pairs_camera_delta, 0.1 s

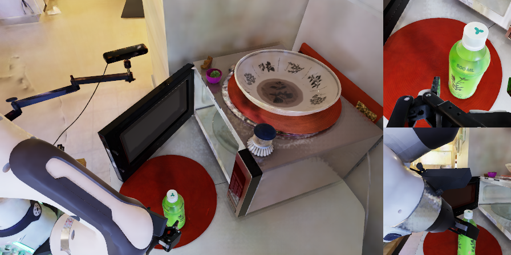R -81 254 685, 32 -9 94, 91 30 -28, 88. Camera 851, 0 -67 -74

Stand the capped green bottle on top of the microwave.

position x=+4 y=+0 z=+5 rotation rx=+0.0 ry=-0.5 rz=+0.0 grip=-1
